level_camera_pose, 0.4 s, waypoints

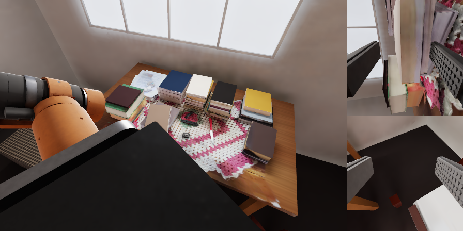R 737 746 31, 58 66 48, 64 0 -77, 73. L -108 776 537, 12 18 98, -3 98 -18, 62. Base. Head 50 49. Camera 868, 0 76 65, 100 0 0
R684686258558566548564500423073 L473694384512518598497598482062 B500500500 E500500

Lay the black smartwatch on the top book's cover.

L472678381512510599499599490064
